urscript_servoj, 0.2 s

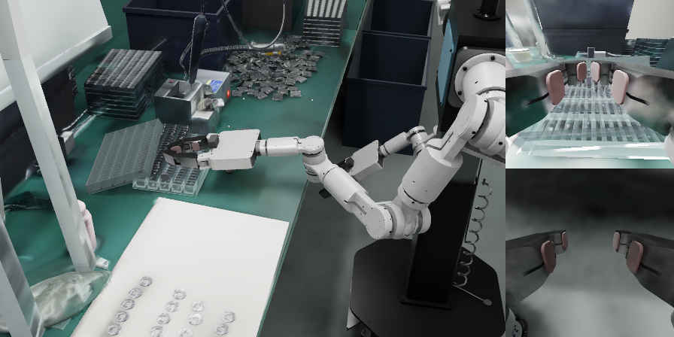R joints 77 -105 105 58 -59 8 -144, 410 -438 -418, 74 0 -67, 0 -100 0, 101. L joints -109 -95 145 -74 65 55 -84, 861 164 87, 98 2 -18, 1 -100 -3, 20. Torso joints 189. Base. Camera 304 1677 1165, 15 -80 -58, -98 -19 0
servoj([1.3507, -1.8287, 1.8371, 1.0038, -1.0300, 0.1324, -2.5085]) # right
rq_move(0) # right
servoj([-1.9019, -1.6576, 2.5274, -1.2850, 1.1398, 0.9533, -1.4630]) # left
rq_move(204) # left
set_torso([0.189])
set_base([0.000, 0.000, 0.0000])

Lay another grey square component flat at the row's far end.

servoj([-1.9045, -1.6577, 2.5274, -1.2985, 1.1280, 0.9599, -1.4456]) # left
rq_move(205) # left
set_base([0.000, 0.000, -0.0003])
